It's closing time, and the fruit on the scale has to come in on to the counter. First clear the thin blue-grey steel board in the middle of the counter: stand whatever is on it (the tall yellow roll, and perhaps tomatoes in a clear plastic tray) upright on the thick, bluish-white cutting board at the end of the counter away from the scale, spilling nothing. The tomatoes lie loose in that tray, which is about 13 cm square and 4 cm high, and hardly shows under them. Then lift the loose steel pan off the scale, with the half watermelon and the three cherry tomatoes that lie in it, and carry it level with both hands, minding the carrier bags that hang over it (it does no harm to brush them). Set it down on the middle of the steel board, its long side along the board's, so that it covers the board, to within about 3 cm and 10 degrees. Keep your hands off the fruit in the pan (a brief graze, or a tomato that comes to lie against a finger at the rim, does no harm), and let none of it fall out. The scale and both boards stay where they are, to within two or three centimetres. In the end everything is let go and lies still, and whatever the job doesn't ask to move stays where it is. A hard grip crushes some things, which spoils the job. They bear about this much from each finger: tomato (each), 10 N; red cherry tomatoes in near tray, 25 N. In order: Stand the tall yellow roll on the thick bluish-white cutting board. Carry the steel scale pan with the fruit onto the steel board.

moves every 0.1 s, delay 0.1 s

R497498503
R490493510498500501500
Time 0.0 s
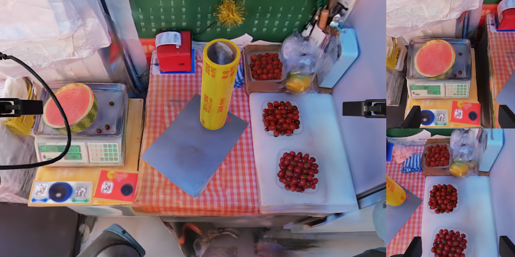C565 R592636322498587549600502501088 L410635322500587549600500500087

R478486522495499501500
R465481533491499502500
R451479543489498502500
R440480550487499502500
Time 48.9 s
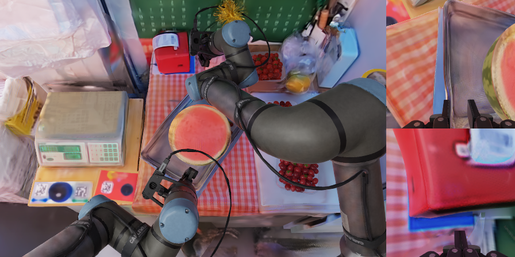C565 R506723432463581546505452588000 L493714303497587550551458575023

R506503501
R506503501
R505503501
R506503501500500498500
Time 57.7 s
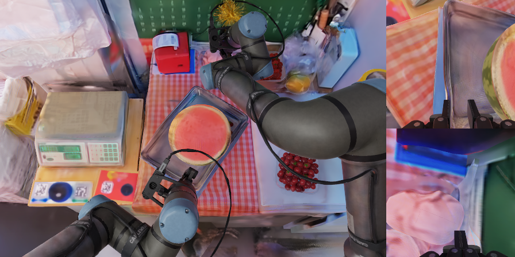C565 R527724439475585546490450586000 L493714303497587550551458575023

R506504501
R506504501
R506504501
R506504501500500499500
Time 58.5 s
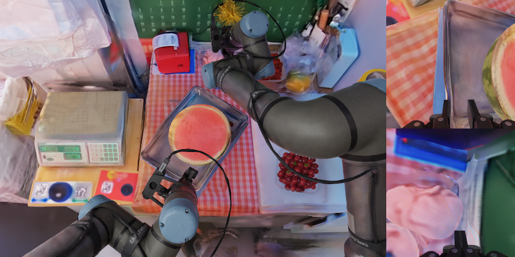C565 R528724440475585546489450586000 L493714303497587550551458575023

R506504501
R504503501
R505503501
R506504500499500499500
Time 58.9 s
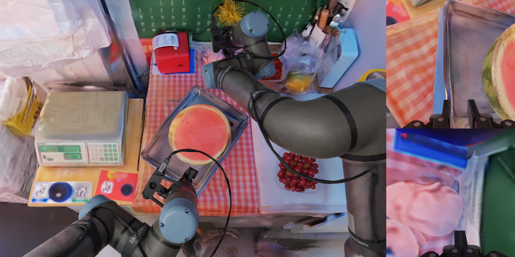C565 R529724440476585547488450586000 L493714303497587550551458575023

R506504501
R506504501500500498500
R505504501
R505505500
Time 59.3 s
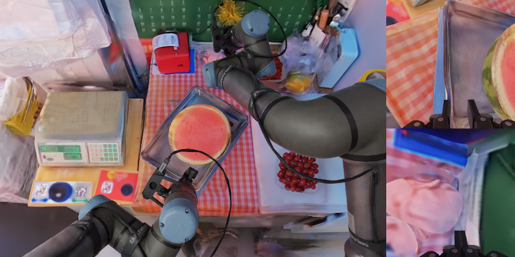C565 R530724441477585547487450586000 L493714303497587550551458575023

R503504500
R503504500
R502503500
R502502500
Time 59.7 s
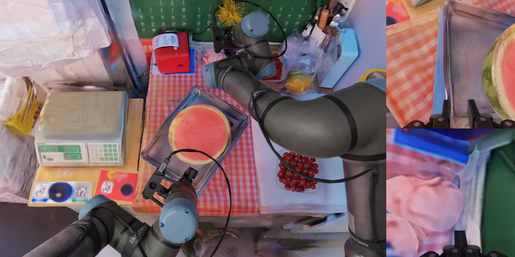C565 R531725441477585547487450585000 L493714303497587550551458575023

hold
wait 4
R502505502
R505510503499499500500
R507514505
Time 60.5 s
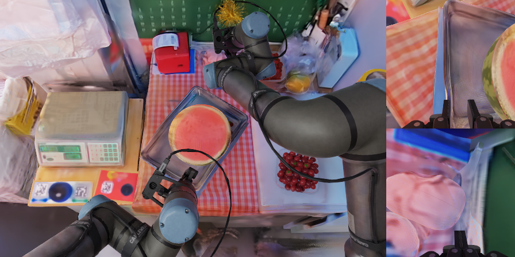C565 R532727441478586546487450586000 L493714303497587550551458575023

R505511505
R502511503
R499510502
R493507499
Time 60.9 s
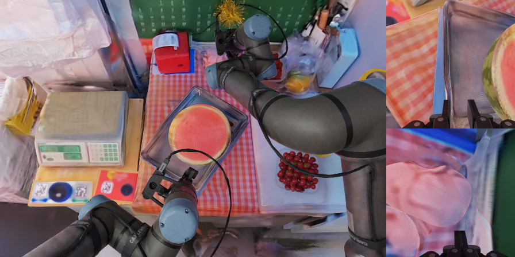C565 R534731442478586546486451586000 L493714303497587550551458575023

R487504498
R487501497
R486500498
R485499497
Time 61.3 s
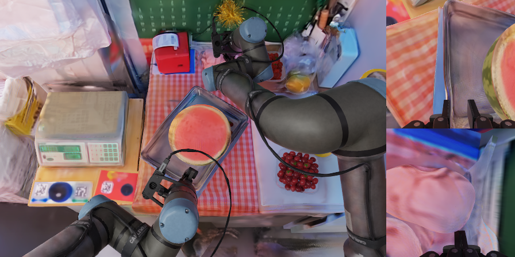C565 R531733442477586546486451586000 L493714303497587550551458575023

R485499497
R486499497
R485498497
R486498497
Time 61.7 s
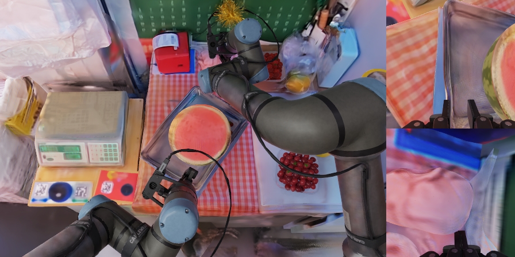C565 R526733441477586546486451586000 L493714303497587550551458575023

R494495499
R502492500
R506479498
R509468496
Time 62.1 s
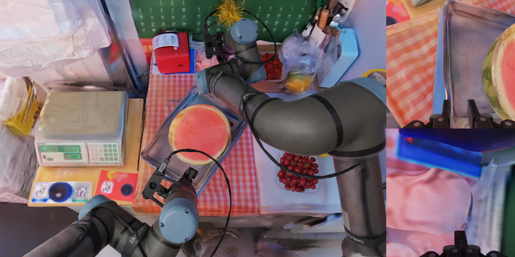C565 R525732440478586545486451586000 L493714303497587550551458575023

R510456485500500501525
R511453476500500501525
R507466481500500500524
R502484492500500500510
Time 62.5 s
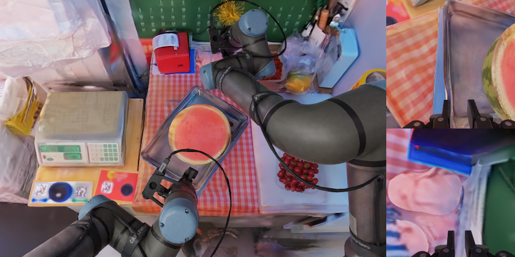C565 R528719434477586545486451586020 L493714303497587550551458575023

R499497501
R498497501
R498497501
R498497501
R499497501
R499498501
R499499495
R499500489
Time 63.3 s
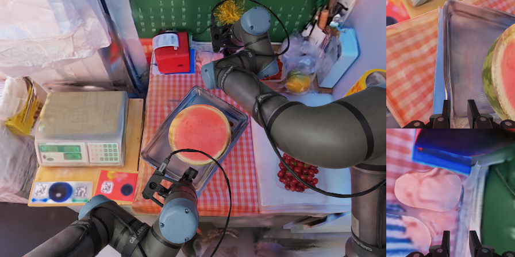C565 R529717433477586545486452586025 L493714303497587550551458575023

R499501484
R499501485
R499500490
R499498492
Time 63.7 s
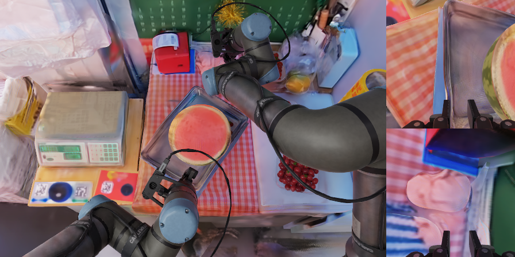C565 R529718429477586545486451586025 L493714303497587550551458575023

R499495492
R500495490
R500495491
R500496492
